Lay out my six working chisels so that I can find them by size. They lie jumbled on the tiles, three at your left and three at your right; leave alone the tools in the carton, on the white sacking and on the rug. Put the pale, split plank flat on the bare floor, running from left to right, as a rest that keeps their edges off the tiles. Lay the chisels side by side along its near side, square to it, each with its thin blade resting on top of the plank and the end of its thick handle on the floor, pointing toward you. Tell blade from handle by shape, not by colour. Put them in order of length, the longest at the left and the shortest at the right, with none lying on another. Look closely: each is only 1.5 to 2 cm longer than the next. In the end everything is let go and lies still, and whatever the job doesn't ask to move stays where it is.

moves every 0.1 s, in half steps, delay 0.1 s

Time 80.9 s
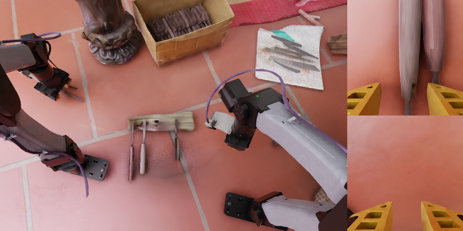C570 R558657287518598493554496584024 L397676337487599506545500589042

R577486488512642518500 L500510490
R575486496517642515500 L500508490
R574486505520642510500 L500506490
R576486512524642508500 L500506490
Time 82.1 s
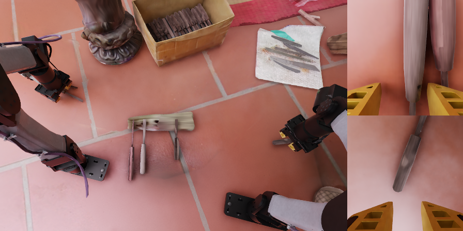C570 R603662289507600498541495409024 L397677336487599506545501589042

R532498517510546490500
R520494510507528493500
R514492510505516495500
R512492508504512497500
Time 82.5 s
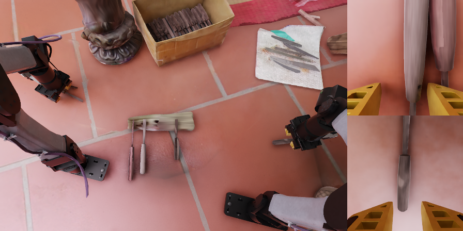C570 R607663290510599499519497402024 L397677336487599506545501589042

R512492508504508497500
R512492508504508497500
R510490508506506497500
R508490509504504497500
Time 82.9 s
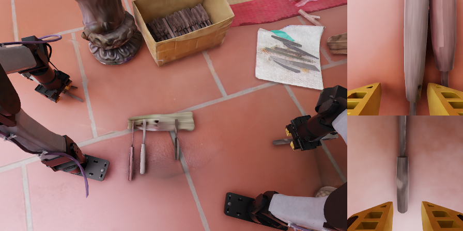C570 R608664290510599498516497401024 L397677336487599506545501589042

R506490509
R505492507
R502496502
hold
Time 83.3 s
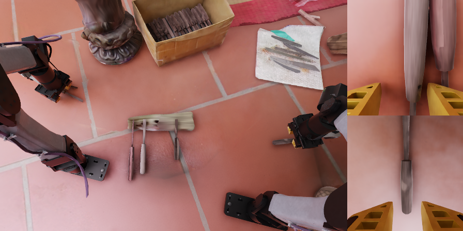C570 R609662292512599500514498401024 L397677336487599506545501589042

hold
R498500498500498500519 L500500500500500500460
R498500498500498500519 L500500500500500500460
R498500498500498500510 L500500500500500500482
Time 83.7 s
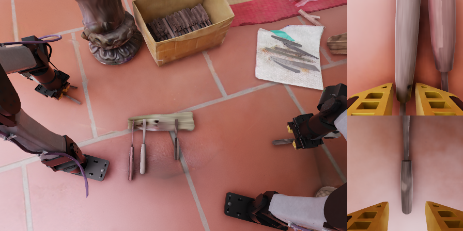C570 R609662292512599500514498401037 L397677336487599506545501589017

L500498500500500500485
L500498500500500500485
L500498500500500500485
R500506498500500502500 L500488500
R498514498499500504500 L500476500
R498528498499500508500 L500436502
R496544499497500515500 L499396504
R493558497497498515500 L508378501502514502490
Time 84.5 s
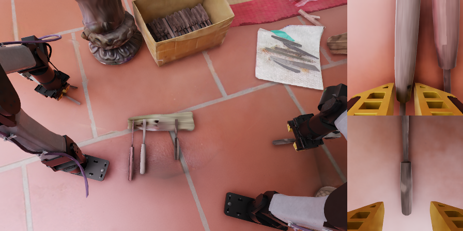C570 R610663291511599500513498401042 L397675335487599504545502589015

R487566496499496514500 L520380496504528501490
R486556499500496512500 L555422465497566496490
R488546500502496510500 L582458446491598494490
R490538502501496508500 L609478439488628490490
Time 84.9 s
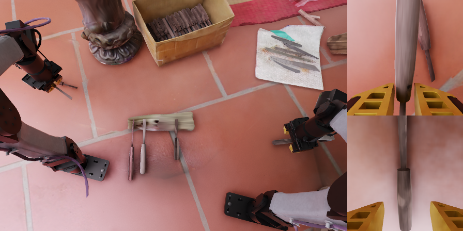C570 R610670291508600498513497401042 L398661335486599509559501581015

R488538500501496506500 L622488435486642488490
R487532496499498508500 L622490437486648488490
R485528495499498508500 L621490439488650490490
R485522497499498508500 L618490435488650492490
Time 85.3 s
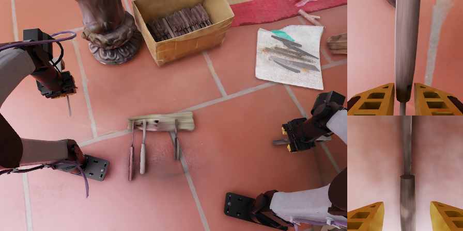C570 R610673292508600499513498401042 L413660326493599508596505526015

R485520495499498508500 L618490433486650492490
R484520493498498509500 L615490430487648494490
R484520491498498509500 L613490428485648497490
R482520491498498509500 L610492425486646499490
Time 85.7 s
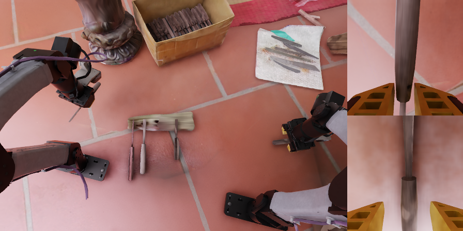C570 R610674292508600500513499401042 L430659319497600505587505451015

R486514492498498509500 L608492423486644501490
R491508498 L602492422488640502490
R496502501 L597492421489640504490
L592492424491638508490
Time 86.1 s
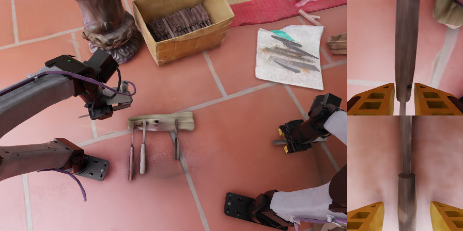C570 R609676291505600499514498401042 L448659310497600503528503404015

L591492430492638510490
L592488436496638511490
L595482444499638508490
L598482445503638506490
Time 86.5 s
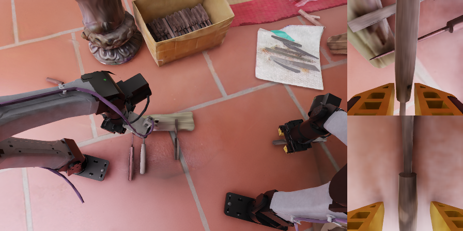C570 R608676291504600499514498401042 L464660300493600503456499410015

L600484447505638503490
L598486449506634501490
L601488453506632499490
L579486467506600497490
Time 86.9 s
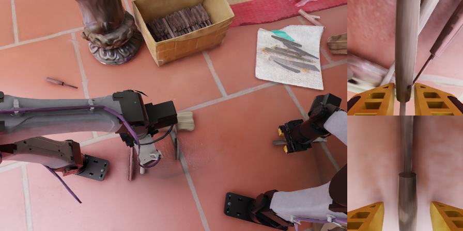C570 R609676291504600499514498401042 L479660291492599510408497461015

L559486479503572495490
L535484490501542496490
L525486491501524496490
L521486492499514496490
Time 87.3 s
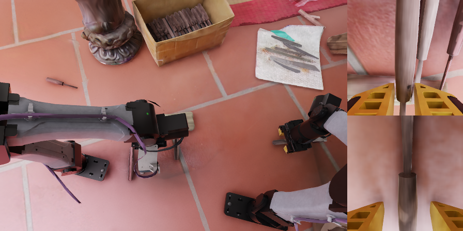C570 R609676291504600499514498401042 L486660288496599514400497494015

L521486490499510494490
L519486490497508494490
L519486490497506494490
L515488491497504496490
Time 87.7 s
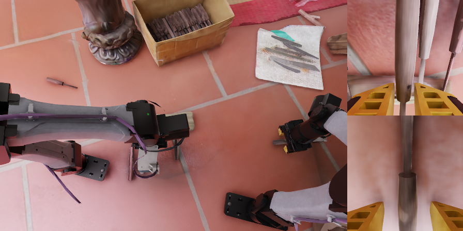C570 R609676291504600499514498401042 L487660288497599514400497498015

L508494490
L501498494
L495502497
L495500497
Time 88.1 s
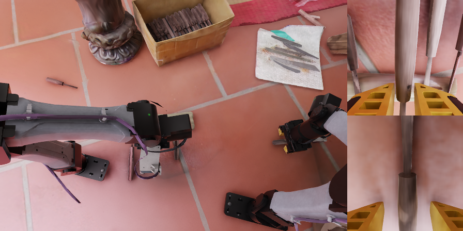C570 R609676291504600499514498401042 L489659288499599515400499499015

L495500497
L495500497
L495500497
L495500497
L495500497
L496500499
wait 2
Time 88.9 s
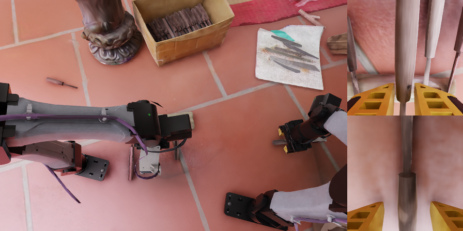C570 R608676291504600499514498401042 L488659288499599514400499500015

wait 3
L500506500
L500512500
L502526500498498498490
L504538497
L504552497
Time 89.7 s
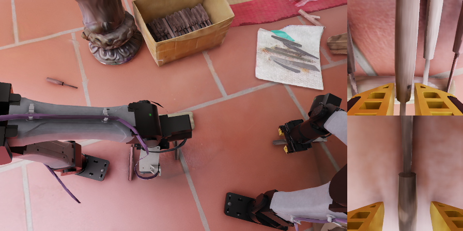C570 R609676291504600499514498401042 L488660287498599513400498500015

L504560497
L504554501
L508544501499498494490
L511536502501500492490
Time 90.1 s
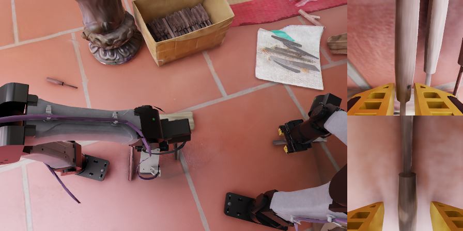C570 R609676291504600499514498401042 L487666287496599512400496500015

L508534501501500494490
L504530501
L502524502
L500520502
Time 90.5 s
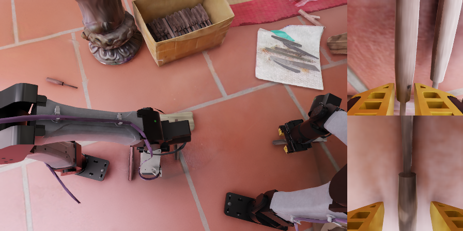C570 R609676291504600499514498401042 L489669287497599512400497500015

L498516500
L498516500
L498516500
L498516500
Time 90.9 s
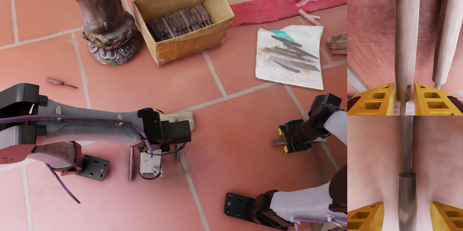C570 R609676291504600499514498401042 L489670287498599512400498500015

L498512500
L500506502
hold
hold
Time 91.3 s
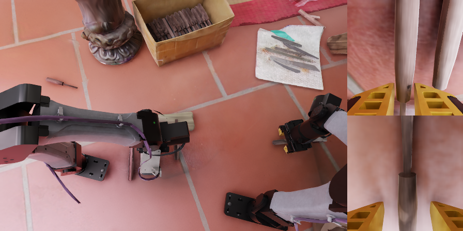C570 R609676291504600499514498401042 L489671287498599512400498500015

hold
hold
hold
R500500500500500500460 L498500500500500500514
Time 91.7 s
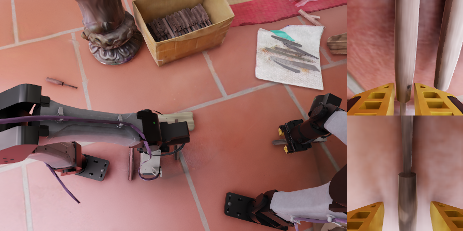C570 R609676291504600499514498401042 L489672287499599512400499500015

R500500500500500500460 L498500500500500500508
R500500500500500500481 L500500500500500500506
R500500500500500500484
R500500500500500500484
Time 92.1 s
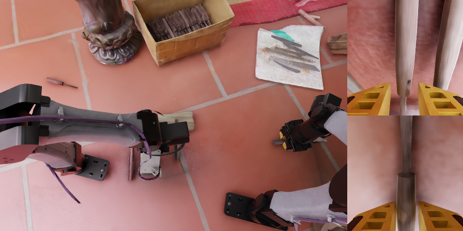C570 R609676291504600499514498401017 L489672287499599512400499500023

R500500500500500500484
hold
R500488500 L500486500
R500476500 L500474500
R500436500 L500436500
R500400500 L500398500
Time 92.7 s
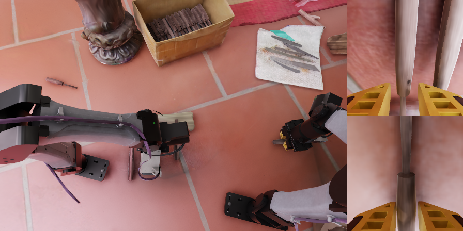C570 R609675291504600498514497401017 L488671287498599512400498500023

R486392499503494495490 L489392508500484498500
R468400492503490495490 L468410514498468500500
R429440479499476494490 L423450533493428505500
R398470476497466492490 L397472548489396508500
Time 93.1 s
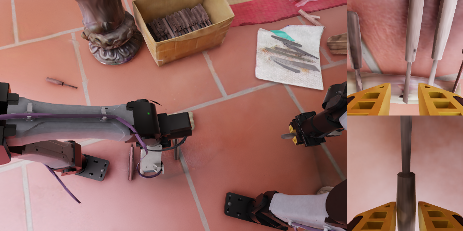C570 R608661293507600501516500401017 L489659289501599513400502491023

R380488478500458490490 L382482556490370502500
R378500470500458490490 L373490552488360502500
R385502472502462489490 L375492548487358498500
R390502478504464487490 L382492546489356496500
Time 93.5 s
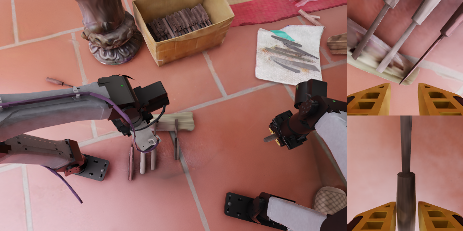C570 R589658291510599503541499409017 L471657301495600508426502433023

R390502480508464486490 L386492545491356494500
R392502477508466486490 L390492545493358493500
R396502477510466488490 L394494544495358493500
R399500480512468488490 L396494544495360493500
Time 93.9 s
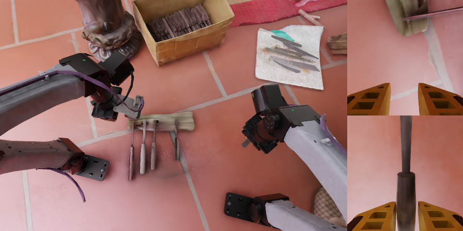C570 R568657290514599509564498423017 L452657311496600502494502400023

R401502480512468490490 L399494545496360491500
R401502484512468490490 L401494549500360490500
R400502488515468491490 L405494556504360491500
R396502497515468493490 L409492568507360493500
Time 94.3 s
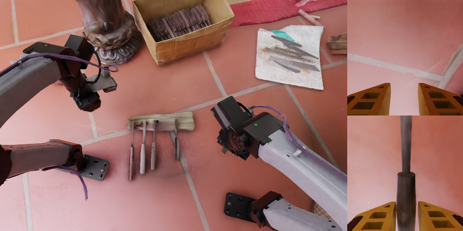C570 R550658286516597516581496442017 L433657318498600498564500424023

R387494507520466496490 L410486584513358495500
R381490514522466500490 L406484595518356497500
R376492513525464502490 L402486596520354500500
R376494511525462502490 L397488594519352503500
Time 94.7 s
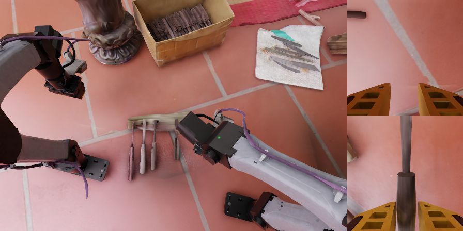C570 R532658283516596523592493462017 L417658326500600499599500486023

R376496509523462504490 L395496595520352507500
R374496511523460504490 L389506594518350511500
R376498511521460506490 L389518590517352513500
R378500510521458506490 L386524586513356516500
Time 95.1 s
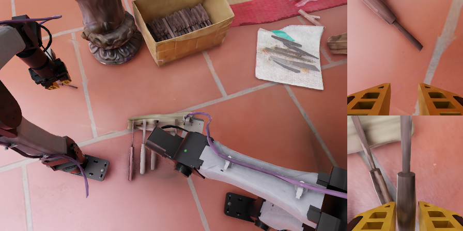C570 R514659282512594533598494482017 L404660337499600501583500556023

R404500510520468507490 L407514568511386516500
R431498511516476507490 L428504552511418516500
R457494512513486506490 L455492531509450515500
R470490512511490506490 L466488523508470513500
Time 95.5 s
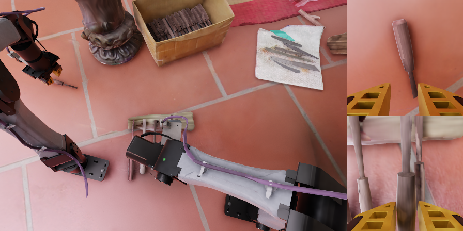C570 R502661282506592538600495497017 L394665346494600501544501590023

R475490509509494506490 L471488518506482511500
R477492506509494506490 L473488517504488511500
R477492506509494506490 L472488515504492509500
R477492506509494506490 L473488517504494511500
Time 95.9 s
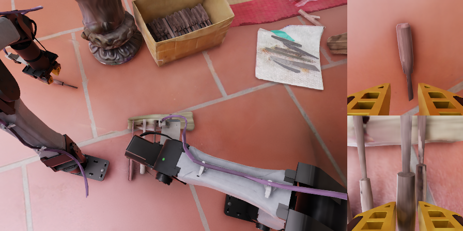C570 R501661282506592539600495498017 L393665346493600502537501593023

R481494506507496505490 L478492512504496509500
R487496506505498503490 L487496506501498506500
R493496505 L492500503
L496500503
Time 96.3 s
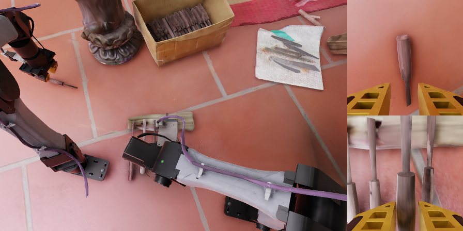C570 R499660283503591542600497500017 L390664348489599503535501594023

hold
hold
hold
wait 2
R500506498496500501490 L502506500499498496519
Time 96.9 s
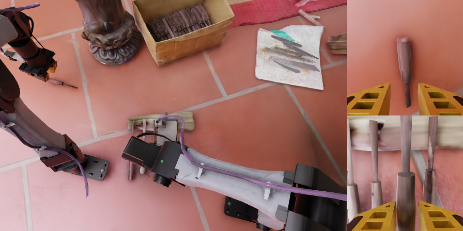C570 R499660283503590543600497500017 L390664348489599502535502594023

R499512496492500499490 L502512500499496492519
R497528494486498501490 L502528502495488483510
R494540491478498500490 L504540501493484473500
R494548489478498502490 L509548502495486474500
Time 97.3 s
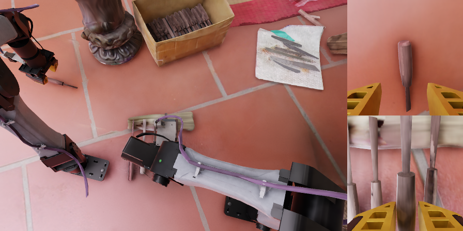C570 R498661283503591541600496501017 L388666348491600501532502595042

R496552491480500504490 L516550497496490478500
R497544494487500505490 L520540498499496484500
R501540494491500504490 L520534500502498487500
R509540492490500502490 L520534496500498490500
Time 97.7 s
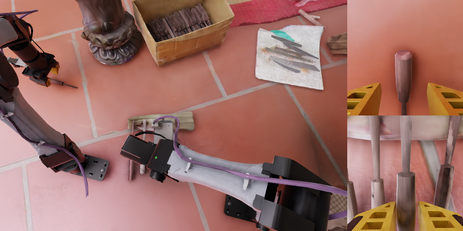C570 R496667283502593536600497502017 L388672349497600499527502596042

R517542491492502499490 L521536490498498490500
R519538490491502498490 L520534486496498489500
R519532490491502498490 L521528484496500489500
R517524491491502498490 L521522484496500491500
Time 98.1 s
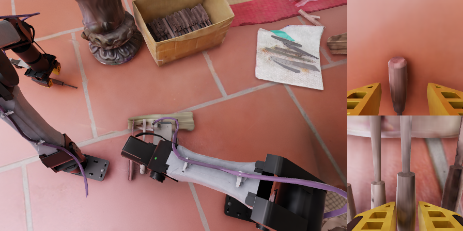C570 R495670283501593536600498503017 L387675350498600500527501596042

R519522490491502498490 L521518484496500491500
R521522490491502498490 L521516482496500491500
R521522490491502498490 L521516482496500491500
R519518490491502498490 L521516482496500491500
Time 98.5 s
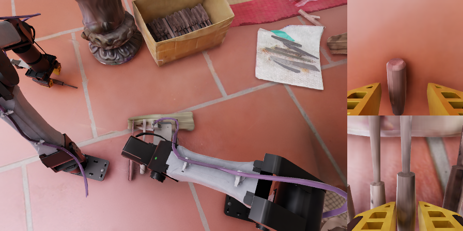C570 R496671282501594535600498503017 L388676350498600500527500596042

R509510494494500499490 L518510487496500491500
R503504495 L511504494499500494500
L506502497
L503502495
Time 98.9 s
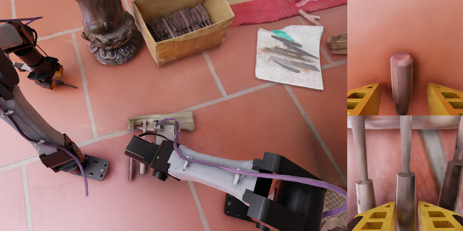C570 R497673282502595532600497502017 L389677349501600499527501596042

L501500496
L501500496
hold
L501500496
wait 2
R500498500500500500514 L500500498498500500460
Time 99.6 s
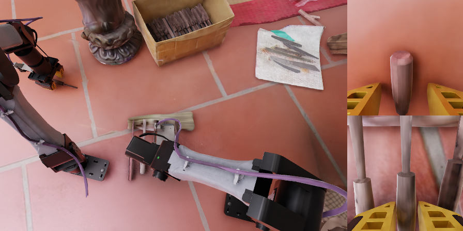C570 R498673281502595532600497503017 L390678349501600499527501596042

R500498500500500500506 L500500498498500500460
L502500498498500500482
L502500498498500500483
L502500498500500498483
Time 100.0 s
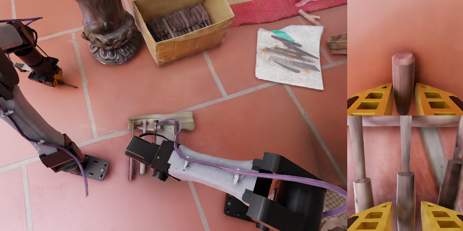C570 R498673281502595532600497503023 L390678349502600499527500596018

L502500498500500498483
hold
R500486500 L500488498
R500472500 L500474498
R498432502 L500434500
R496390503 L497392507
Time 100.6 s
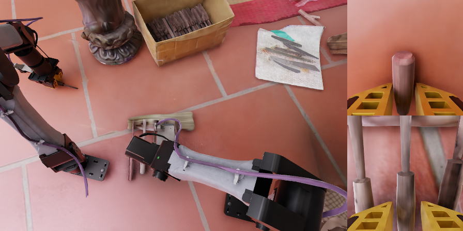C570 R498673281503595531600496503023 L391677347503600496526503596018

R505356505 L509378506507518503490
R523348506 L528376497509534502490
R565390502495502497500 L573408468505576495490
R594432503490500492500 L609440453501610492490
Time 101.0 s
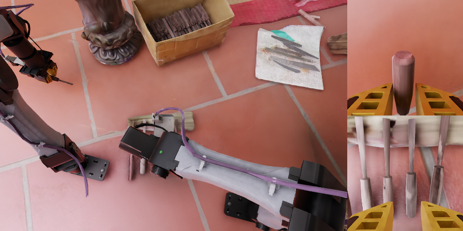C570 R497654283498594534600501502023 L392665346503600495533503594018

R610468500486500490500 L637464440496638489490
R613488497484496493500 L646478430492650487490
R609498494484494493500 L640478433494652489490
R601496496485492497500 L634478434494654491490
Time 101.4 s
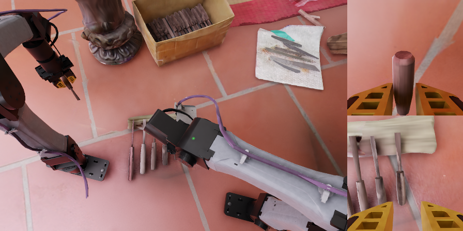C570 R513648287501595530600499499023 L412661336504599487583504555018

R593494499487492498500 L632476435493654493490
R593494497488492500500 L628478434491652496490
R591496497488490500500 L623482430492650499490
R591496495486490501500 L617482429492650503490
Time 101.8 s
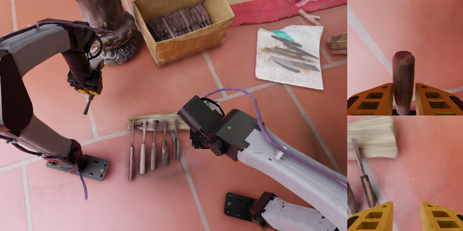C570 R529648289502597525600498497023 L436661326497598480598499479018

R589498496486488501500 L613482430494648509490
R589498496486488501500 L612482435496648511490
R586498494486486501500 L613482438496646513490
R584498495486486501500 L614484446499644514490
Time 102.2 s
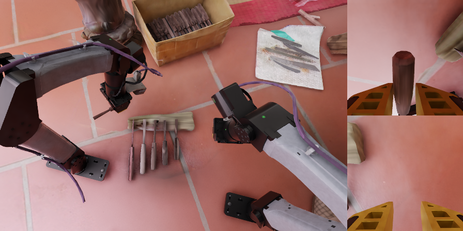C570 R545648292503598521600498496023 L457660314480597485554498416018

R584498493486486503500 L620484453503644516490
R582498493486486503500 L622484455505644515490
R580498493488486502500 L624482455509646515490
R579496496489484504500 L627482458511646514490
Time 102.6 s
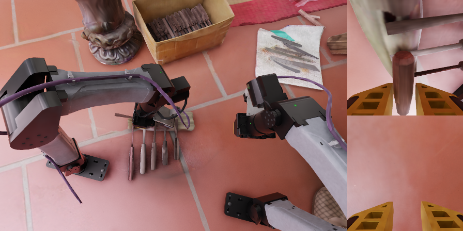C570 R562648294504599515600497495023 L478660304469595504481498402018

R577496500489484504500 L628486458515648514490
R576494504487484505500 L633488461517650513490
R571492511489484506500 L637494462520646509490
R568488516491486506500 L646496465520644500490
